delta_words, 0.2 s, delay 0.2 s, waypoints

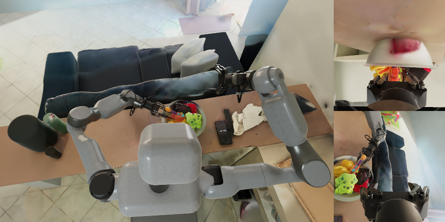R 206 766 573, -51 70 50, -5 -61 79, 89. L 24 1083 537, 91 23 -33, 33 3 94, 35. Camera 1190, 0 89 46, 100 0 0

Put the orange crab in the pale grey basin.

R right 0 tipaway 0 open 1 L left 20 up 10 away 8 tipaway 0 open 4
